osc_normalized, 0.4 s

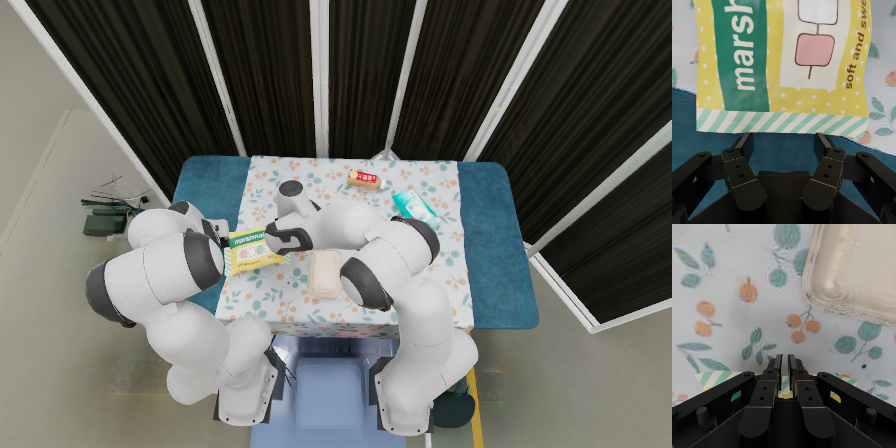R 437 154 69, -5 8 -100, -96 -26 3, 8. L 373 402 61, 2 -10 -99, -96 -27 1, 64. Camera -104 -12 1237, 47 1 -88, 5 -100 2

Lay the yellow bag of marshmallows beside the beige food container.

[-0.271, 0.010, -0.025, 0.002, -0.005, -0.145, 0.81, -0.160, 0.007, -0.041, 0.005, 0.004, -0.136, -0.50]
